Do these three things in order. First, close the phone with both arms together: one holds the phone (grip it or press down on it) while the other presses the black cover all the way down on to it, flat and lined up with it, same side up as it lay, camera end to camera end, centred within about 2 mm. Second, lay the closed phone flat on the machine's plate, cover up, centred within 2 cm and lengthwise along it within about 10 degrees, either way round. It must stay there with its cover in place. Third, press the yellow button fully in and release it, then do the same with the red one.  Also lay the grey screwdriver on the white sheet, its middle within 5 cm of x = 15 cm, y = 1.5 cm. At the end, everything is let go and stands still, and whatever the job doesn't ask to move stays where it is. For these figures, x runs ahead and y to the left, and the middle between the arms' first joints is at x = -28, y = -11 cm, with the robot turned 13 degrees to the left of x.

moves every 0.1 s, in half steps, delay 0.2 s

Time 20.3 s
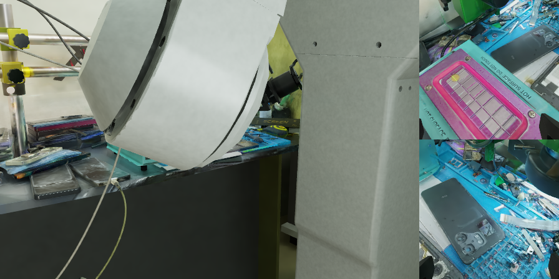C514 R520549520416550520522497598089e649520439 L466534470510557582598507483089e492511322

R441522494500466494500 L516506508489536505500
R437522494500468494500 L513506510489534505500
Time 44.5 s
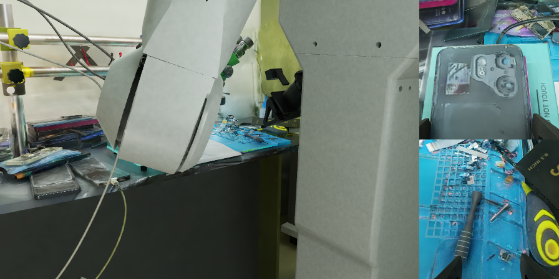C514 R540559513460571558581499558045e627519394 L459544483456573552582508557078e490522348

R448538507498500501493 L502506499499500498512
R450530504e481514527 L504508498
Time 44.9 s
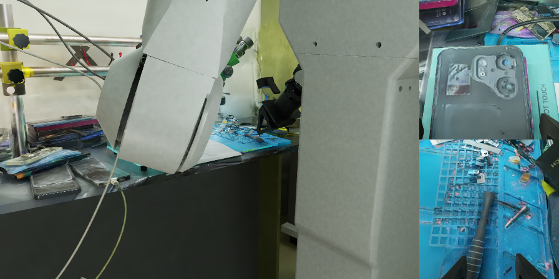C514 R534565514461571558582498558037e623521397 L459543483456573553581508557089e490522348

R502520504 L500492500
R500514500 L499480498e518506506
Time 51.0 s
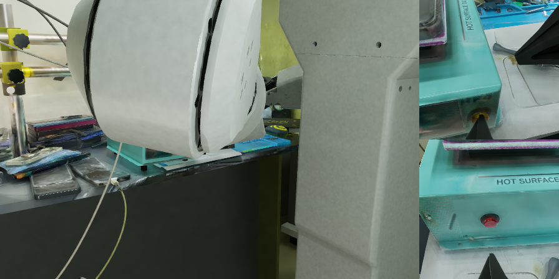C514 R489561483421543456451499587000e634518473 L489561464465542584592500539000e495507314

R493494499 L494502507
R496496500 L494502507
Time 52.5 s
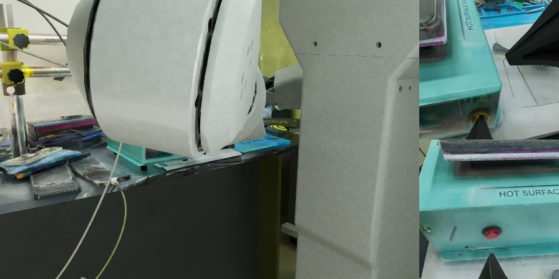C514 R488560482421542456451499587000e633519472 L489561464465542584592499539000e496507314

R495500498 L505498485498502501518
R486498497 L501494487501502502533
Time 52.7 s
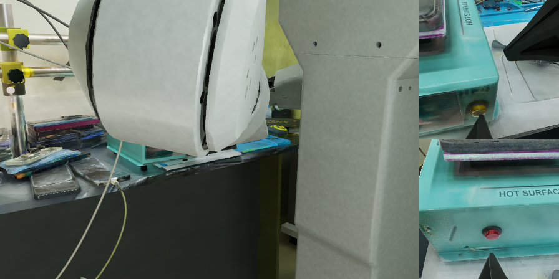C514 R488560482421542456451499587000e632519472 L490561462465543584592499539002e496506313

R482500494 L497494488501500502521
R482500494 L497496488500500500511
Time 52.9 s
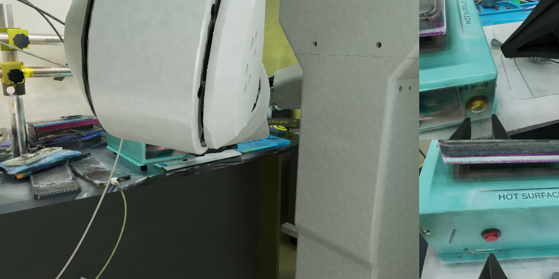C514 R487560482421542456451499587000e632519472 L490560461466543584592499538021e495506312

R486500493 L499494487500500500520
R488502492 L498494486498500501519
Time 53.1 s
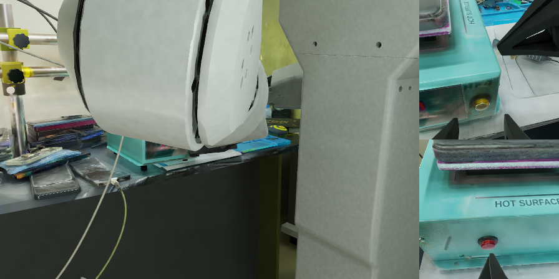C514 R485560481421542456451498587000e630519472 L490560461466542584592500538036e495505311

R487504490 L498494486500500500529
R487504490 L496494486500500500520
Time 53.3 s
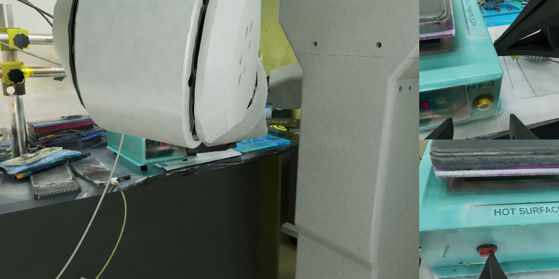C514 R484559481421542456451498587000e629520472 L489559460466542584592500538048e495504311

R490504491 L498498490498500501511
R492502492 L501498493
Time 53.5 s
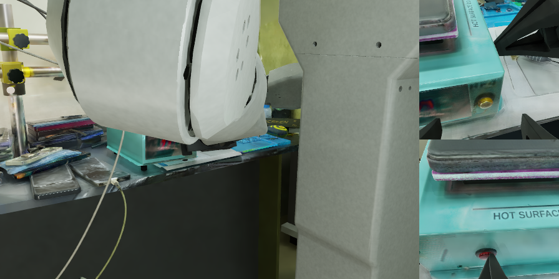C514 R483559481421542456451498587000e629520472 L489558459466542584592500538066e494503310

R494504492 L502500495
R494504492 L500502496
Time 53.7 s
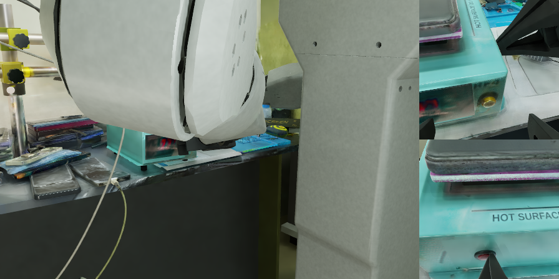C514 R483559481421542456451498587000e628520472 L489558459466542584593500538071e494503309

R494502492 L500502496
R494504492 L500502496
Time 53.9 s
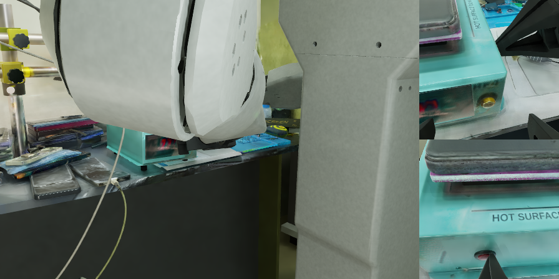C514 R483559481421542456451498587000e628520472 L489558459466542584593500538071e494503309

R494504492 L500502496
R494504492
R494502492
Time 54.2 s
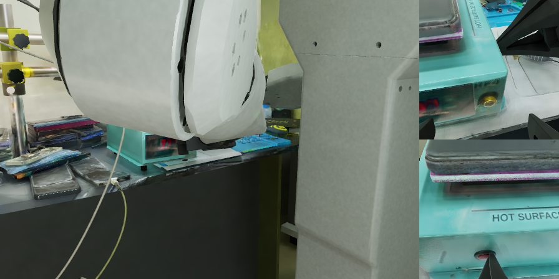C514 R483559481421542456451498587000e628520472 L489558458466542584592500538071e494503309

R494504492
R494504492
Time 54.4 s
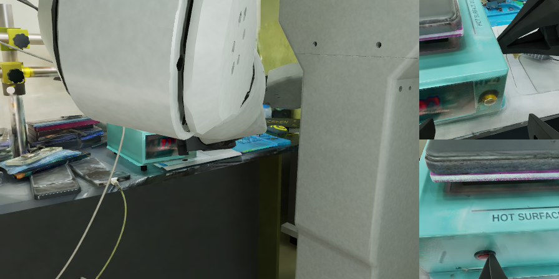C514 R483559481421542456451498587000e628520472 L489558458465543584592500538071e494503309

R507502501
R519502509
R531496517500500500514
R537490521500500500514
R540484522499500498528
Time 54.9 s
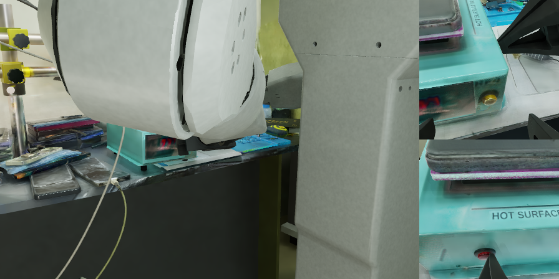C514 R484559481421542456451498587001e629520473 L489558458465543584592500538071e494503309

R539484520499500498517
R536482519499500498525
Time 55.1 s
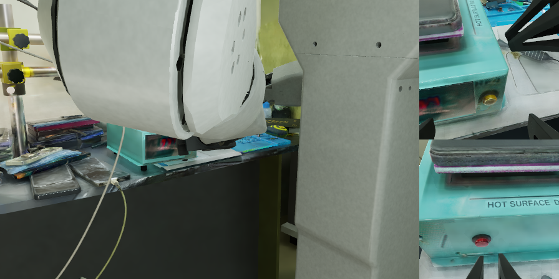C514 R488557485420542457451498587019e633518474 L489558458465543584592500538071e494503309

R536484519499500498517
R526492511499500498509
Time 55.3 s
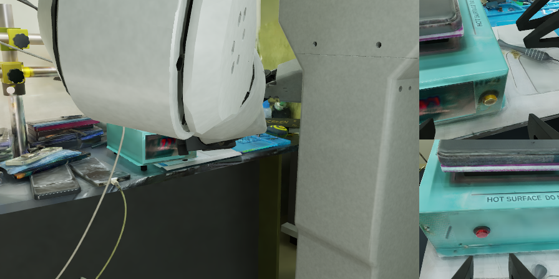C514 R490555486420542457451498587031e635517475 L489558458465543584592500538071e494503309

R514500503
R506504498
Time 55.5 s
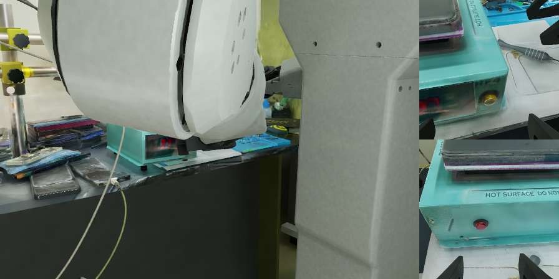C514 R493553489420543457451497587043e638516476 L489558458465543584592500538071e494503309

R503502497
R503502497
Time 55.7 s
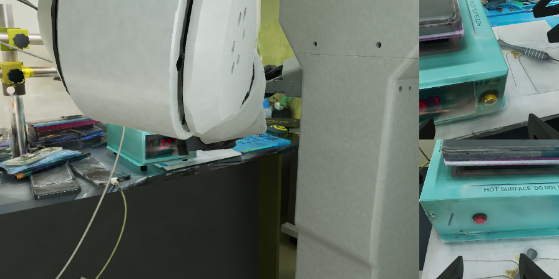C514 R494553489421543457451497587043e638516476 L489558458465543584592500538071e494503309

R503502497
hold
hold
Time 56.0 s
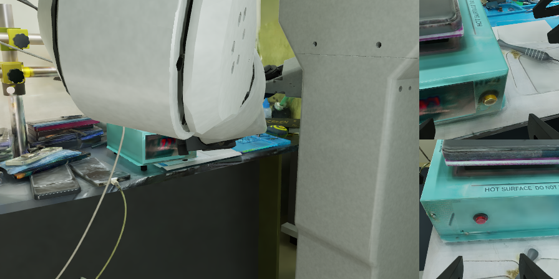C514 R494554489421543457451498587043e638516476 L489558458465543584592500538071e494503309

hold
hold
